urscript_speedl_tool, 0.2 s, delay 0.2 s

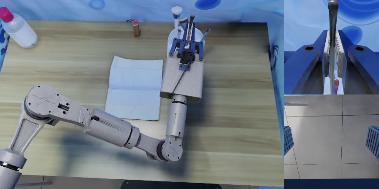R 515 637 128, -2 100 -1, 8 1 100, 81. L 101 529 368, 19 1 98, 98 1 -19, 6. Camera 768, -5 94 33, 100 5 0

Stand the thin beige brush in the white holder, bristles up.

speedl(in_tool([0.000, 0.000, 0.000, 0.00, 0.00, 0.00]), a=5) # right
rq_move(0) # right
speedl(in_tool([-0.034, 0.004, 0.005, 0.00, -0.01, -0.02]), a=5) # left
rq_move(255) # left
